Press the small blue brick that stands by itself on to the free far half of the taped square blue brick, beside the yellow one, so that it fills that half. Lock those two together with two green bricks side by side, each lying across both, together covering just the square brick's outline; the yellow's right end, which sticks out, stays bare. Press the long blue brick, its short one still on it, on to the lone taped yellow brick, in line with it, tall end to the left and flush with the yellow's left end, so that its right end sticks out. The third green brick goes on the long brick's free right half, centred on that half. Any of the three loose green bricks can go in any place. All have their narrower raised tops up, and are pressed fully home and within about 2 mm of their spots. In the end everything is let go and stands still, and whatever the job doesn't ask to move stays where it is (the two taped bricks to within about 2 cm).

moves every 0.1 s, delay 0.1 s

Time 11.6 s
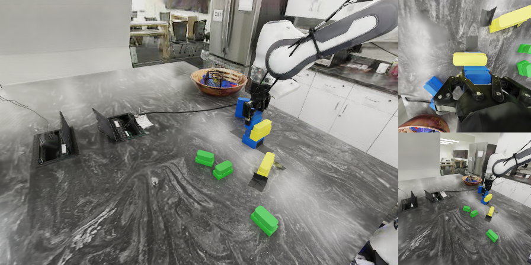C535 R561601409500600500423500436063e641492330

R501514499
R501514499
R501513499
R501513499
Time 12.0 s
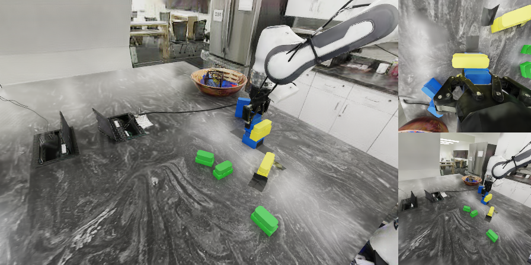C535 R562605408501600500423500436063e640493330

R500514499
R500516498
R501517498
R501519497
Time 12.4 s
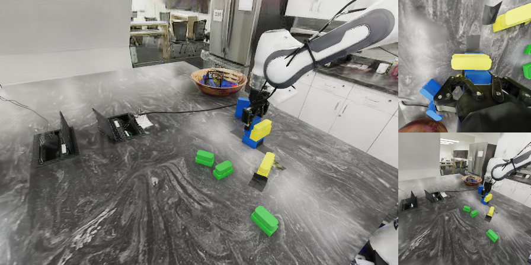C535 R562607408501600500423501436063e639493331

R501515497
R501510497
R499504499
R498502500
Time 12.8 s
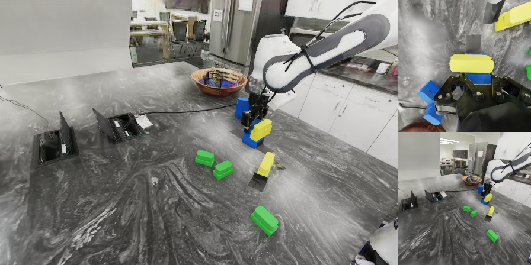C535 R562610408501600500423501436063e638493331

R498502500
R498502500
R498502500
R498502500
R498502500
R499502500
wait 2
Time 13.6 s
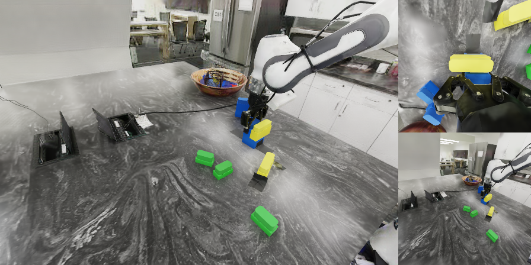C535 R561610408500600500423500437063e638493331

hold
R500501500499500500524
R500501500499500500524
R500494500499500500524
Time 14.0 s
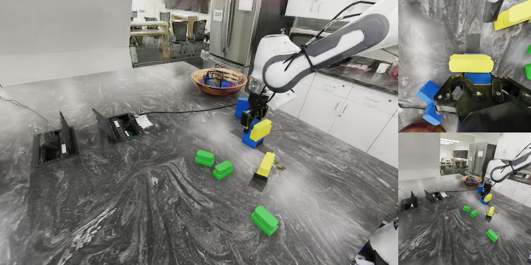C535 R561610408500600500423500436067e638494331

R500486500500500500518
R499468498500500500509
R499451496
R493444482499501499500
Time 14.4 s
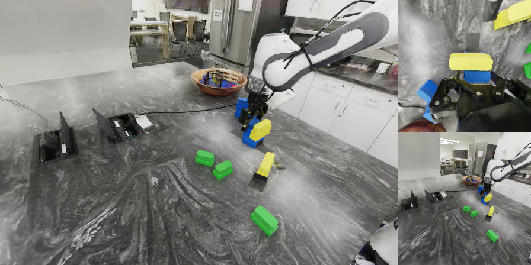C535 R560608409499600500423499436088e639493331

R487442469
R477461451500504498500
R469480438501505497500
R464497430501506496500
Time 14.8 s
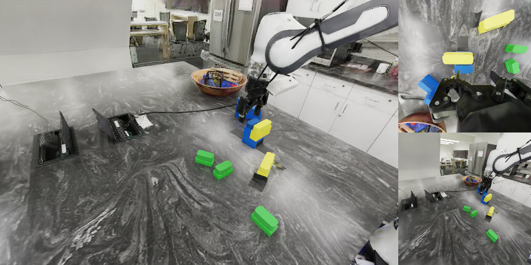C535 R553595401497600499423497437088e642492327

R464508427501507496500
R466511430501507496500
R466513436502507497500
R469515446503506497500
